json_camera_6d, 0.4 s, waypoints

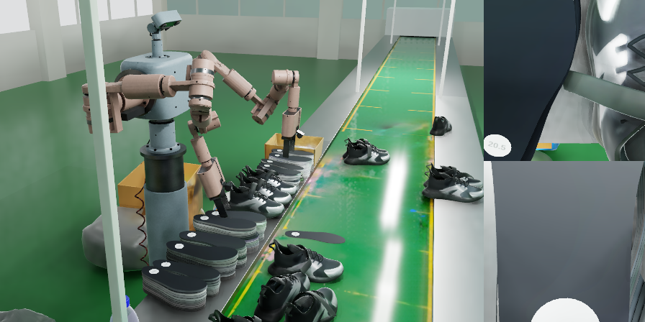R -61 178 1817, 33 90 28, -12 34 -93, 63. L 204 -42 2187, -5 93 36, -35 32 -88, 81. Camera 890, 0 -94 -34
{"right": {"position": [-0.061, 0.178, 1.817], "rotation": [0.935, -0.275, -0.225, -0.124, 0.341, -0.932], "gripper": 0.063}, "left": {"position": [0.204, -0.042, 2.187], "rotation": [0.937, 0.169, -0.307, -0.347, 0.322, -0.881], "gripper": 0.081}}

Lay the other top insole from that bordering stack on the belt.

{"right": {"position": [-0.062, 0.183, 1.819], "rotation": [0.933, -0.279, -0.226, -0.121, 0.347, -0.930], "gripper": 0.062}, "left": {"position": [0.204, -0.042, 2.187], "rotation": [0.936, 0.171, -0.308, -0.348, 0.322, -0.880], "gripper": 0.082}}
